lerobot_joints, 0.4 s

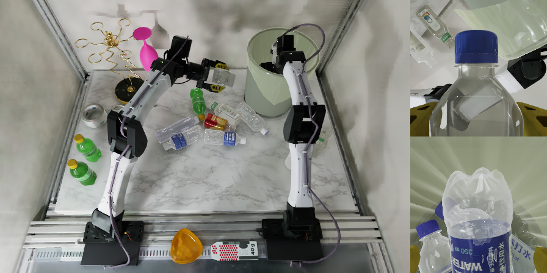R joints 1 145 145 -57 0 -1, 616 -306 126, 53 -1 -85, 0 -100 1, 86. L joints -25 139 139 -38 63 -102, 460 -85 273, -6 -96 -28, 71 -24 66, 50. Camera -164 -10 951, 50 0 -87, -1 -100 -1
{"right_j1.pos": 1.2, "right_j2.pos": 145.3, "right_j3.pos": 144.5, "right_j4.pos": -56.6, "right_j5.pos": 0.0, "right_j6.pos": -0.9, "right_grip.pos": 92, "left_j1.pos": -24.8, "left_j2.pos": 138.8, "left_j3.pos": 139.0, "left_j4.pos": -38.4, "left_j5.pos": 62.8, "left_j6.pos": -101.7, "left_grip.pos": 54}

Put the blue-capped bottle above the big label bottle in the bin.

{"right_j1.pos": 1.2, "right_j2.pos": 145.7, "right_j3.pos": 145.4, "right_j4.pos": -57.4, "right_j5.pos": 0.4, "right_j6.pos": -1.1, "right_grip.pos": 94, "left_j1.pos": -24.8, "left_j2.pos": 138.8, "left_j3.pos": 139.0, "left_j4.pos": -38.4, "left_j5.pos": 62.8, "left_j6.pos": -101.7, "left_grip.pos": 9}
